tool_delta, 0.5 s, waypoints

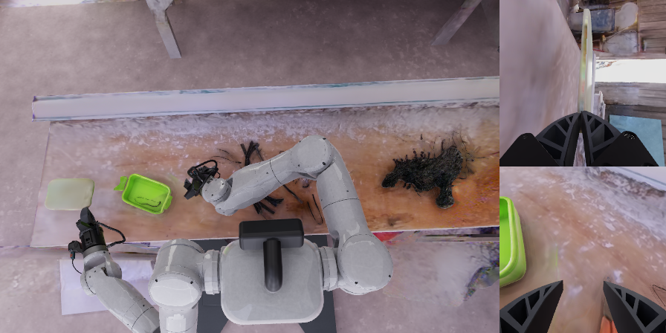R -224 1178 339, -53 70 48, 68 1 73, 42. L -585 1143 214, -44 25 86, -11 -97 22, 8. Camera 1239, -2 95 31, 100 2 0

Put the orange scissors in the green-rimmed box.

R475532484490499508499 L500500500500500500492
